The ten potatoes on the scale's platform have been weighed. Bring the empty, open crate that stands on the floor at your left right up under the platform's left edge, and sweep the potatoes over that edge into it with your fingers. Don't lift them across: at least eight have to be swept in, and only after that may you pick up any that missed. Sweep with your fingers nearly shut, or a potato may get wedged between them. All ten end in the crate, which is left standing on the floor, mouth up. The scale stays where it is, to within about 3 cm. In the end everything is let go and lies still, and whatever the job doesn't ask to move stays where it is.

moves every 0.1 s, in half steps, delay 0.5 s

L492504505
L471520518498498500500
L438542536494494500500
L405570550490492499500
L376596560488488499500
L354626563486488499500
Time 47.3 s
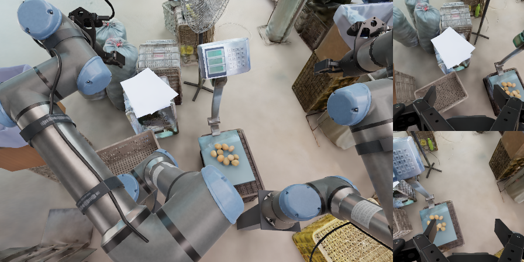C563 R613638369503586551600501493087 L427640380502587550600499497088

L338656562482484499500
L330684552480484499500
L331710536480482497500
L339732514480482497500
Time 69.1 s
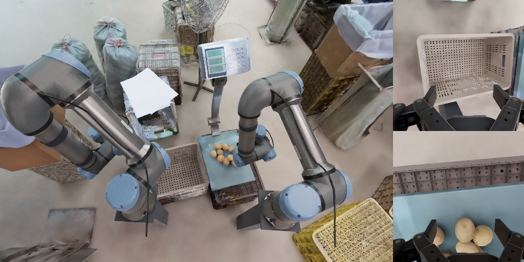C563 R583832376494600499515500401087 L413791361529595507593470521088

R500512500500500500460
R500512498500500500460
R500514500500500500467
R500514498500500500473
R500522498500500500487
R500528498
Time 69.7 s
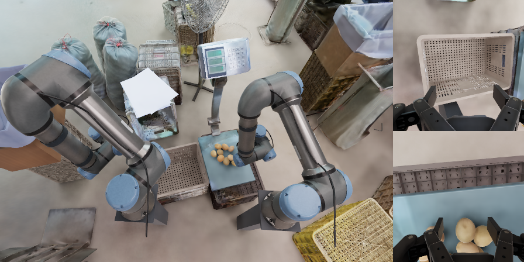C563 R583833376494600499515500401061 L413791361529595507593470521088

R500532500
R500532500
R500532500
R500534498
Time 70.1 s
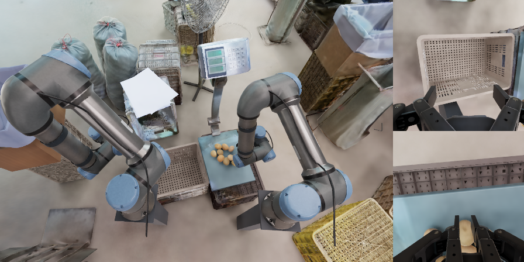C563 R583835376494600499515500401020 L413791361529595507593470521088

R492532498
R486530497
R484522497
R480512495
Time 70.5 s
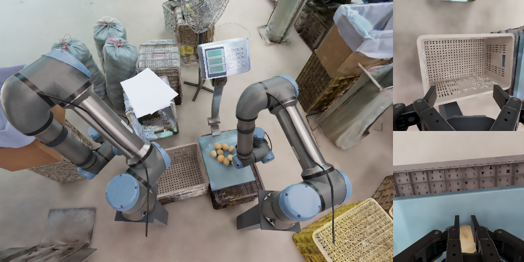C563 R583840376494600499515500401019 L413791361529595507593470521088

R474504494
R466502494
R466502494
R466502494
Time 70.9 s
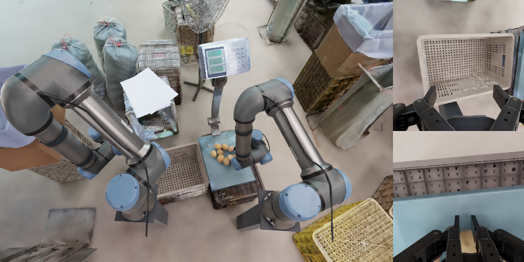C563 R582846376494600499515500401019 L413791361529595507593470521088

R468502492
R468502492500502500500
R466502492
R468502492
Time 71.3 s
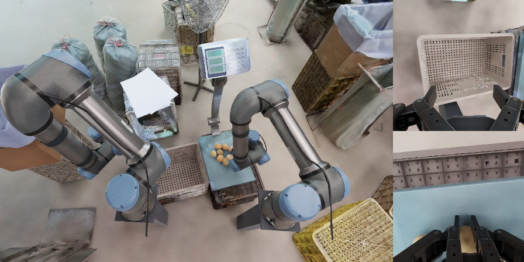C563 R577847375494600499514500401020 L413791361529595507593470521088

R468502494
R468502494
R466502494
R466500494
